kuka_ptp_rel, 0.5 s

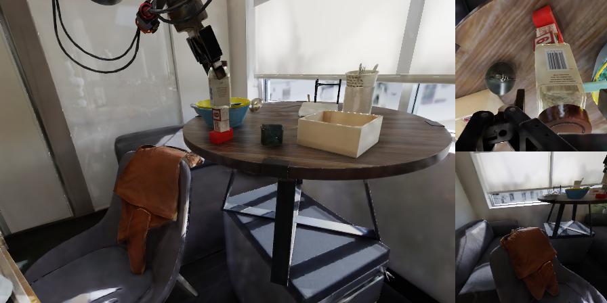R joints 9 -19 -32 -123 -18 130 21, 510 -264 163, 33 -22 -92, 57 82 1, 75. Camera 73 -610 186, 75 56 -36, 58 -81 -5

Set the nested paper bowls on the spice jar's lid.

PTP_REL {A1 1.68, A2 1.20, A3 4.48, A4 5.85, A5 0.65, A6 -5.85, A7 3.89}
GRIP(66.2)
